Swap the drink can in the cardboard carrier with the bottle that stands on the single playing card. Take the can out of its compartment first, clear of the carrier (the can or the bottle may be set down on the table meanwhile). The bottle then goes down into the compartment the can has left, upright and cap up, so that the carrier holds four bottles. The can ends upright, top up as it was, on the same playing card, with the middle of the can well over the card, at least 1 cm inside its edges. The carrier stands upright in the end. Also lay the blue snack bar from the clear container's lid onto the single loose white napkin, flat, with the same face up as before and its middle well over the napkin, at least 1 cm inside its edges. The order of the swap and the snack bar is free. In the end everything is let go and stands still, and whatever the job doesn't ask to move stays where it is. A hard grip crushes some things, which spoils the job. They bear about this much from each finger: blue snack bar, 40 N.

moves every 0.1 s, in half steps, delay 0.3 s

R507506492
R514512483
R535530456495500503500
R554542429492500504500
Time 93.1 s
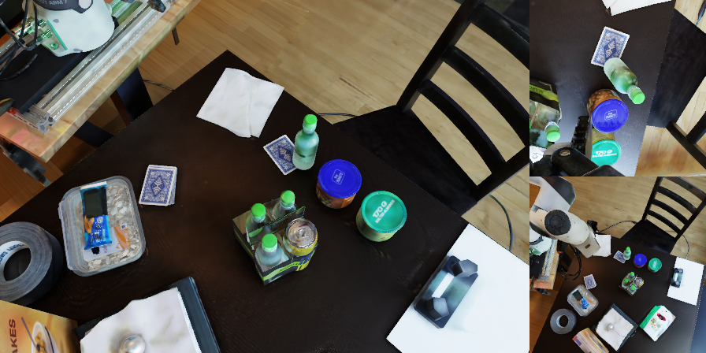C562 R474580359527595518552470580087e377504436

R575560402491500508500
R591574384490500512500
R600584374489500515500
R603588371488500517500
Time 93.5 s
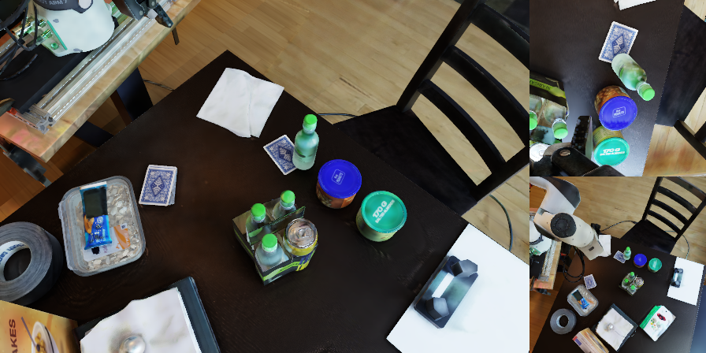C562 R477585354526595516553473580087e382504433

R603592371488500519500
R601592370486502519500
R599594372486502519500
R596596373486502519500
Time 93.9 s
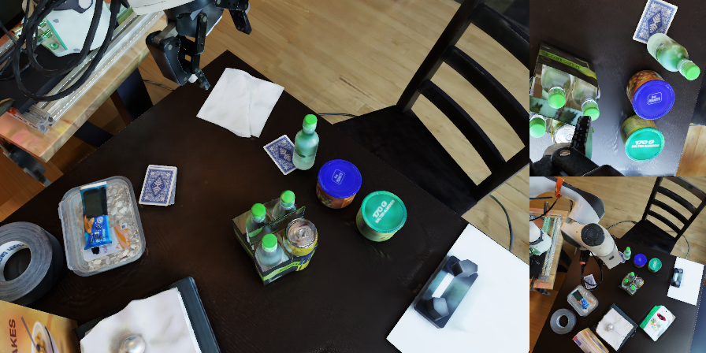C562 R488597339518598510556481581087e401505422

R591600375486504519500
R589606377486504519500
R579612386487504515500
R571616394490504512500
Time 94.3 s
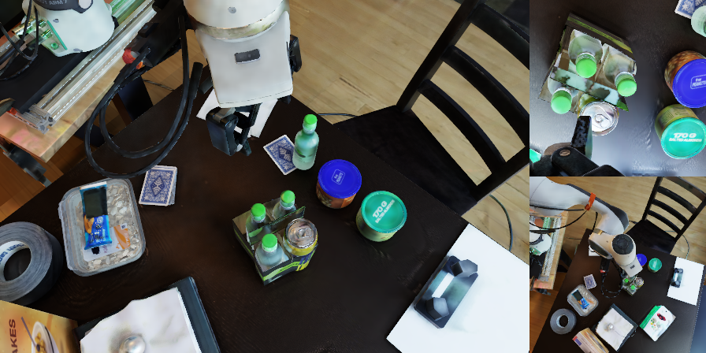C562 R500612324510599505557490581087e421513410

R552608414493502508500
R540596433496502505500
R526568456
R521544473500502500500
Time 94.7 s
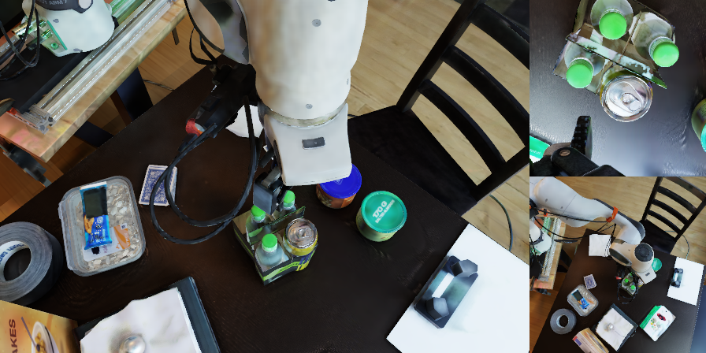C562 R510630312502600501558498581087e436526400

R518516483
R517500486
R516494488502504494500
R514494488502504494500
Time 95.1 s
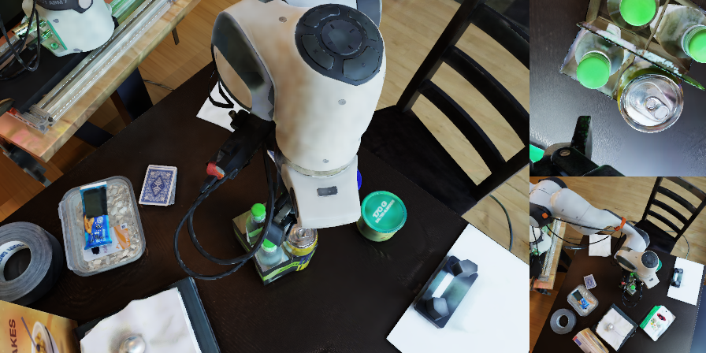C562 R512642307498600500558502581087e443535395

R514496490
R511496491
R511498493
R506500495
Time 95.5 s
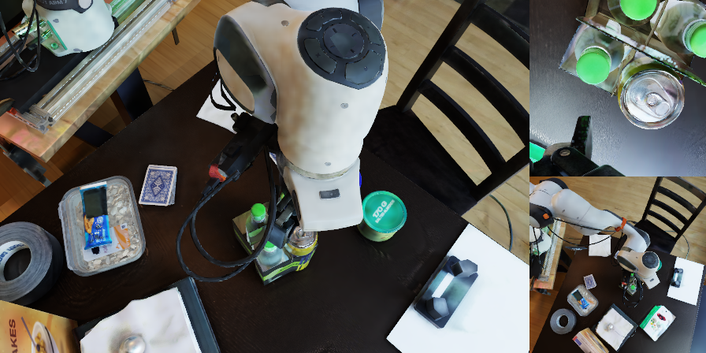C562 R512642306498600500558501581087e443536395

hold
hold
hold
R499498504
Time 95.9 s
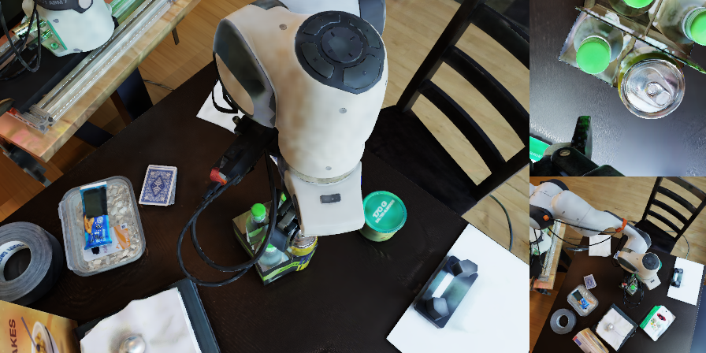C562 R514642305501600500559500581087e443537394

R499498504
R497498503
hold
hold
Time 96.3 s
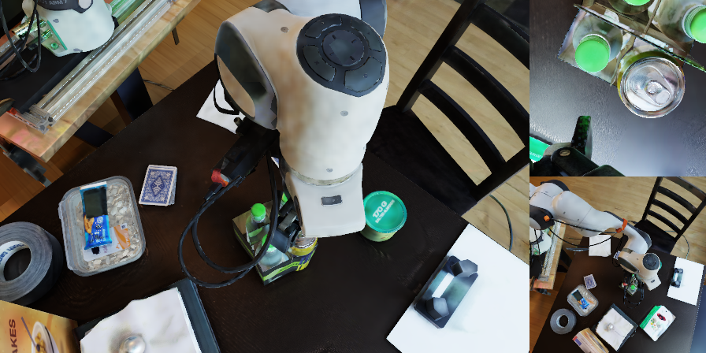C562 R514642305500600500559500580087e443537394

R500510500499500502483
R500520500499500502483
R503546499499498502487
R505566497
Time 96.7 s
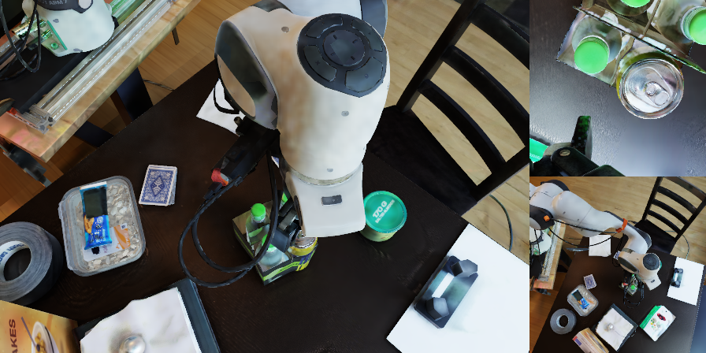C562 R514642305500600500559500580084e443538394

R508558494
R510558488
R510552487495500496500
R509548484495500494500
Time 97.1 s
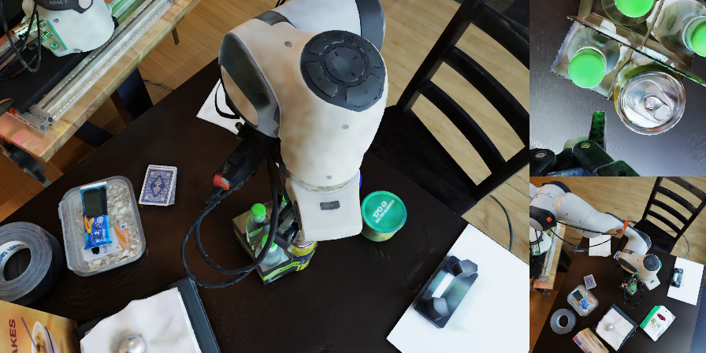C562 R513648306498600502559499581071e444539393

R509540486495498494500
R509534486495498496500
R509528486495498496500
R510524488495498496500
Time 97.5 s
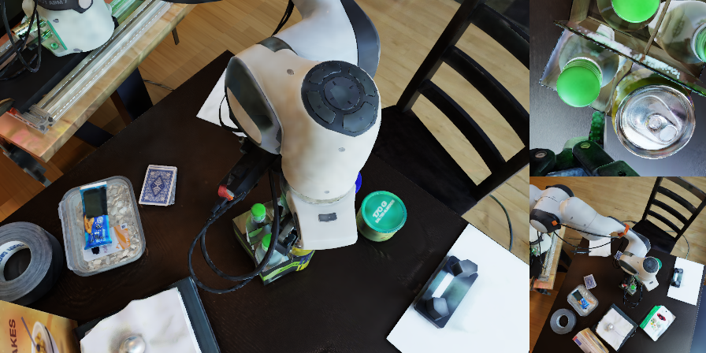C562 R513655306498600502560499580071e446543392

R510524488495498496500
R508518488495498496500
R508518488495498496500
R508518488495498494500
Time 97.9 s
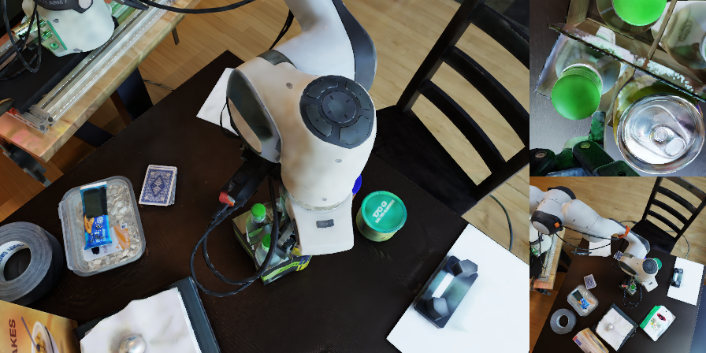C562 R513659306497600502560500580071e447545391

R508518488495498494500
R508514488495498494500
R508510488495498496500
R508506488495496496500
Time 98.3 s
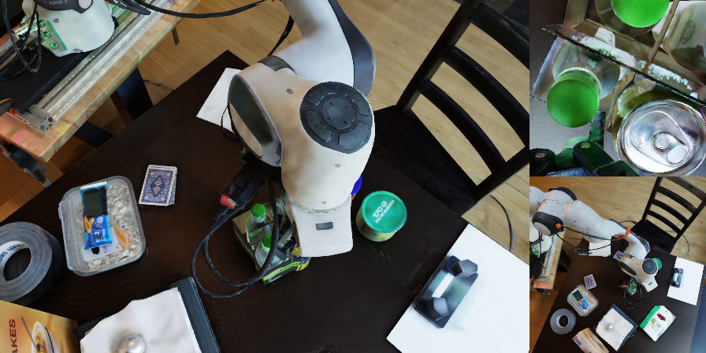C562 R513661306497600503560500580071e447546390

R508504488495496496500
R507504490495496496500
R507504490495496496500
R505504491495496496460
